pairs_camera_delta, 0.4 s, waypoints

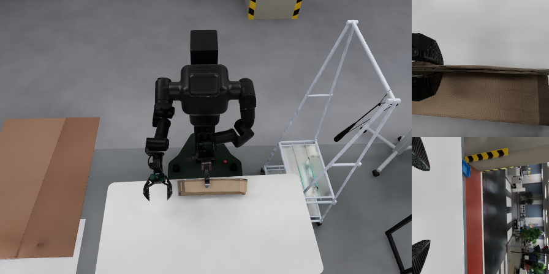R -256 363 1635, 7 94 -34, -100 7 0, 94. L 7 288 1786, 3 93 37, -5 -37 93, 9. Camera 1692, 0 -59 -81

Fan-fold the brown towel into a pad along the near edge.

L: position x=+0 y=+0 z=+0 rotation rx=+0.1 ry=-0.1 rz=-0.1 grip=+39
